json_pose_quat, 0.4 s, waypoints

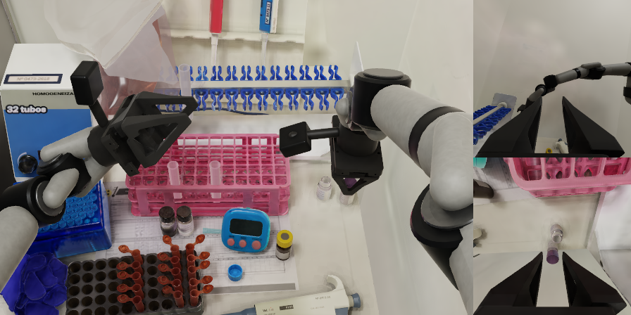R 555 -208 52, -1 0 -100, 99 -11 -1, 34. L 529 29 244, -8 -85 52, -95 23 22, 35. Camera 13 -6 786, 63 -4 -78, -6 -100 0
{"right": {"position": [0.555, -0.208, 0.052], "rotation": [0.001, -0.744, -0.669, 0.004], "gripper": 0.034}, "left": {"position": [0.529, 0.029, 0.244], "rotation": [0.717, 0.372, -0.316, 0.499], "gripper": 0.035}}

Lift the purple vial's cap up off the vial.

{"right": {"position": [0.556, -0.210, 0.052], "rotation": [0.001, -0.744, -0.668, 0.004], "gripper": 0.012}, "left": {"position": [0.529, 0.028, 0.245], "gripper": 0.036}}
